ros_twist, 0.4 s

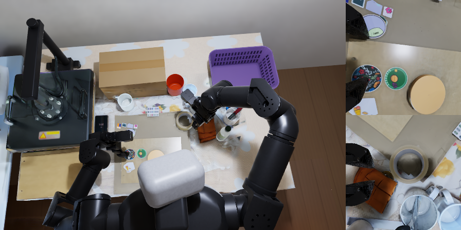R 382 -163 105, 0 0 -100, 59 -81 0, 24. L 318 213 26, 0 -35 -94, -100 -3 1, 74. Camera 77 -13 1296, 29 -2 -96, -9 -100 -1

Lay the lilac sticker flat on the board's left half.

right_twist: {linear: {x: 0.000, y: 0.000, z: 0.000}, angular: {x: 0.00, y: 0.00, z: 0.00}}
right_gripper: {position: 0.023}
left_twist: {linear: {x: 0.114, y: 0.001, z: 0.025}, angular: {x: 0.00, y: -0.01, z: -0.05}}
left_gripper: {position: 0.075}
